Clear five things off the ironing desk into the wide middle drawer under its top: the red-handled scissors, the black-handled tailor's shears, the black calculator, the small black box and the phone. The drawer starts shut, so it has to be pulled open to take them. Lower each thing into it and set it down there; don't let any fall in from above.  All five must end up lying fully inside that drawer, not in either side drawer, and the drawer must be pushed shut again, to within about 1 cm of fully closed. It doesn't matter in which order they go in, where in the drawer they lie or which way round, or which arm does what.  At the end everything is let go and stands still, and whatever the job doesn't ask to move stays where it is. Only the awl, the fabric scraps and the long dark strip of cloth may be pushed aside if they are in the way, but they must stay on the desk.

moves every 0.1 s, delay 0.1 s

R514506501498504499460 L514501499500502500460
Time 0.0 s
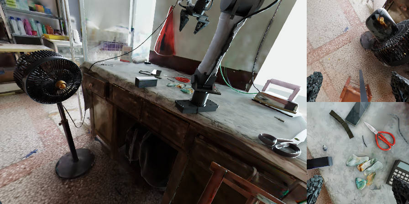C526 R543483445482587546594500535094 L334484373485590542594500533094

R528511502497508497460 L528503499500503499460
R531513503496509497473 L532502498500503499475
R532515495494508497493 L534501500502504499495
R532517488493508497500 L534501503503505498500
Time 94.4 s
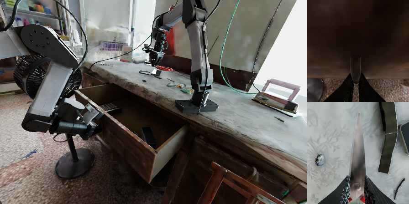C526 R504539469487599506562503579021 L450605373553557562576499436009

R469505477503512500490
R471504482503510501490
R471504481503510501490
R473505481503511501490
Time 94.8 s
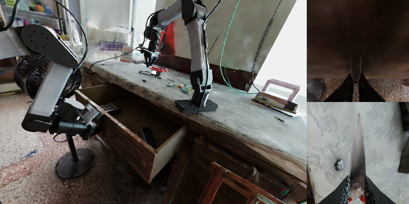C526 R496539460489599507567502574021 L450605373553557562576499436009

R471506475503512500490
R474505480503510501490
R474505479503510501490
R476506478503511501490
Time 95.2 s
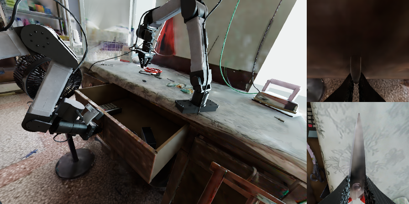C526 R488540451490599508572502569021 L450605373553557562576499436009

R474507472503511501490
R477507476502509501490
R477507476503509501490
R478509476503510501490
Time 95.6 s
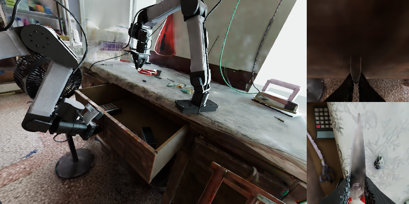C526 R481541442491599509576501564021 L450605373553557562576499436009

R476510470503510501490
R479509475503509501490
R479512476503509502490
R481516477503509502490
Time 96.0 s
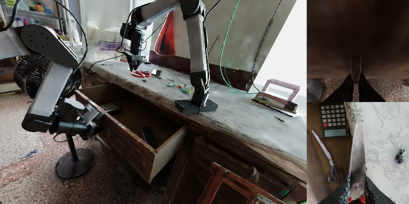C526 R475544431493599510580500560021 L450605373553557562576499436009

R479520472503509502490
R481517477503507502490
R481523479502505502490
R483530482502504502490
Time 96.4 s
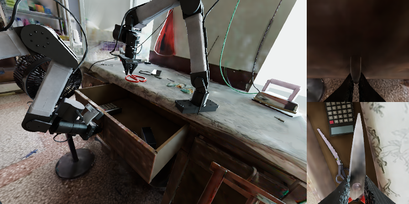C526 R470547422492599511583500556021 L450605373553557562576499436009

R484539479502503501490
R486537482
R487544484502499499490
R490551486502497498490
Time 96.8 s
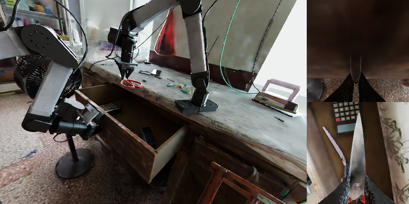C526 R467552415490599512583502556021 L450605373553557562576499436009

R492559485502494498490
R494552487501495498490
R493550487502493499490
R493550487502491500490
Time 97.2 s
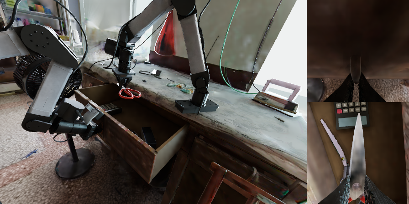C526 R466564410491599511581500559021 L450605373553557562577499436009

R495556483501489499490
R497551485501489498490
R498551485501488499490
R497551484502487501490
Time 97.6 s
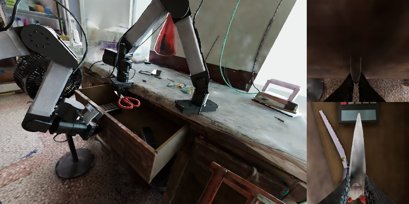C526 R465575406491599511576500565021 L450605373553557562577499436009

R498557481502486501490
R499551483502488501490
R500549480500489502490
R500547478498491504490
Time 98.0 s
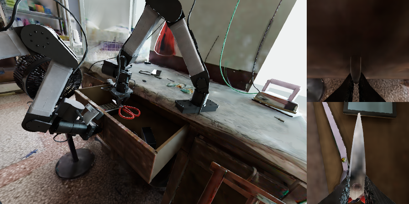C526 R465586401489599511569500572021 L450605373553557562577499436009

R501549474497491504490
R503544475496492503490
R503540477496493503490
R502535480495494503490
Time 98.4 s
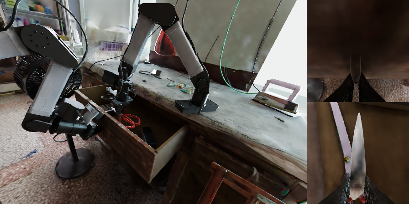C526 R466596396485598510565502576021 L450605373553557562577499436009

R503534481495495502490
R506533481495496501490
R508530483496496500490
R509528485497497500490
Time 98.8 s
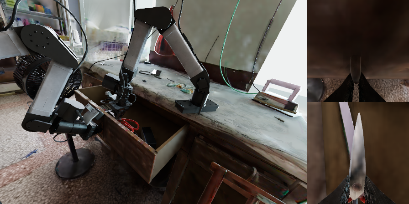C526 R465601393482598507562506578021 L450605373553557562577499436009

R509527488497497499490
R509527489497497499490
R510528489497498499490
R510528489497498499490
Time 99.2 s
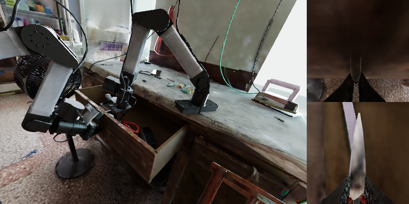C526 R465604391480598506562507578021 L450605373553557562577499436009

R509526489497498499490
R510523489497498498490
R510520490497498498490
R510518490497498498490
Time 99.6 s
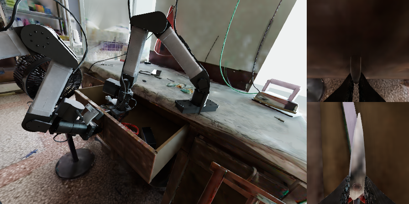C526 R465606391480598506561508579021 L450605373553557562577499436009

R510518491497498498490
R510518491498498498490
R510516492498498498490
R507510494
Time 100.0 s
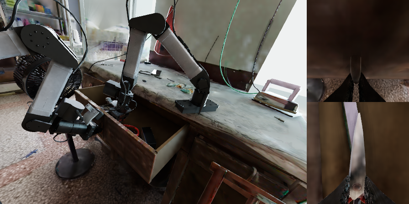C526 R466609390481598504561509579021 L450605373553557562577499436009

R502504497
hold
hold
hold
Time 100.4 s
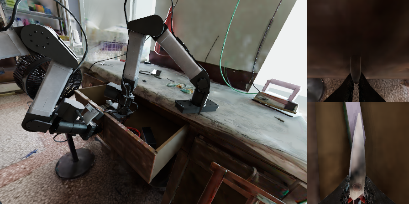C526 R467611388481598503560509580021 L450605373553557562577499436009

hold
hold
R502500501500500499514
R502500501500500499514
R501500501500500499512
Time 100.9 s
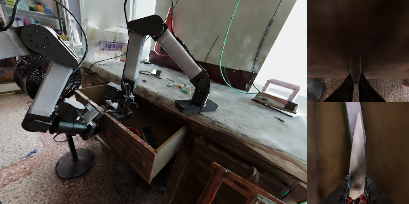C526 R467611388481598503560509580027 L450605373553557562577499436009

R502500501
R501500501
hold
R501484507500502499500
R502469513501504499500
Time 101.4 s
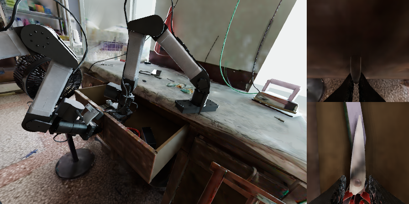C526 R467611388481598503560509580033 L450605373553557562577499436009

R500451526502508499500
R494435538503510501500
R488428544503511502500
R488429543504509501500
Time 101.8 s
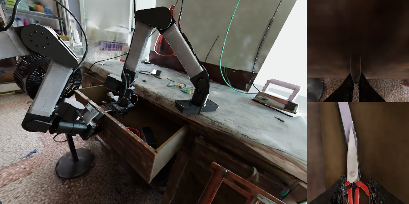C526 R466599394481598504565509576033 L450605373553557562577499436009

R489430540505508501500
R492429540505507501500
R497428542505509501540
R499426545506510502540
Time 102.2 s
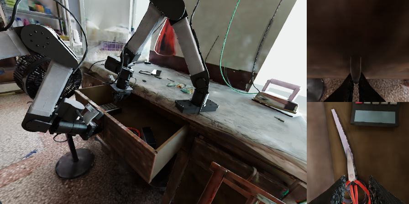C526 R461580405478597507571511570043 L450605373553557562577499436009

R503427547506511502540
R506427547507511503522
R513432552508513502512
R519436556508514500500
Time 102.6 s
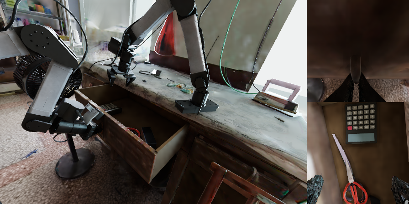C526 R460561418476596512578512561093 L450605373553557562577499436009

R523448555508514499500
R524459552508514497500
R526467547507513496500
R519472534506509497500
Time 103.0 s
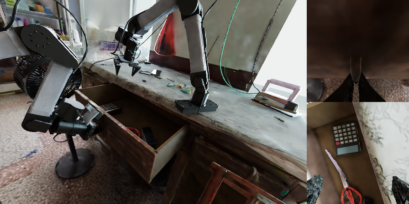C526 R465550434479596519586509550093 L450605373553557562577499436009

R519478536506509498500
R523484538505510496500
R526485546505513496500
R521487539505510496500
